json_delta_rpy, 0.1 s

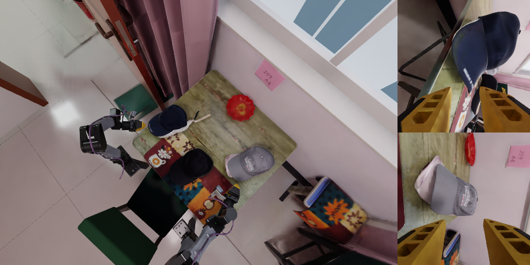R 387 -270 155, 88 32 -35, 34 10 94, 49. L 236 391 58, 72 -54 -44, 33 -30 90, 36. Camera 275 -113 1256, 16 18 -97, 73 -68 -1

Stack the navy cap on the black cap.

{"right": {"position": {"x": -0.1, "y": 0.2, "z": -1.2}}, "left": {"position": {"x": 0.1, "y": 0.4, "z": 0.2}, "rotation": {"roll": 0.0, "pitch": -0.1, "yaw": 0.2}, "grip": 0.37}}
